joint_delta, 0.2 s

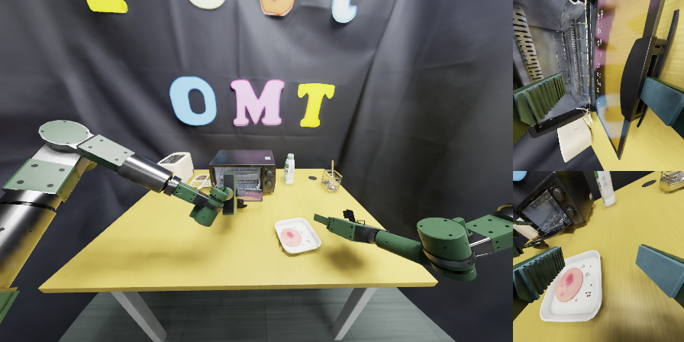R joints 28 52 -36 -141 18 63 135, 524 -258 94, 83 36 -43, 19 -90 -39, 86. L joints -31 84 36 -110 -52 66 -30, 694 104 92, 82 -1 -57, -57 -1 -82, 85. Torso joints 485. Base. Camera 129 1 491, 90 0 -44, 0 -100 0

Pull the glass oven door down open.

R494501501504495500501500 L504501502499503502498501 B500500500
